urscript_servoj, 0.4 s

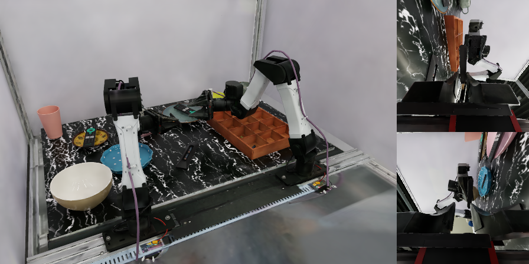R joints 16 117 50 67 -54 90, 377 -36 157, 35 93 0, 0 0 -100, 39. L joints -14 111 49 45 58 -75, 358 51 134, 29 -95 -15, 3 -15 99, 16. Camera -633 421 705, 78 -37 -51, -44 -90 0
servoj([0.2711, 2.0365, 0.8677, 1.1612, -0.9367, 1.5712]) # right
rq_move(136) # right
servoj([-0.2397, 1.9332, 0.8552, 0.7789, 1.0190, -1.3067]) # left
rq_move(206) # left

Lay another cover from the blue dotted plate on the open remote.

rq_move(135) # right
servoj([-0.2917, 1.9979, 0.8269, 1.1412, 0.9947, -1.5485]) # left
rq_move(252) # left
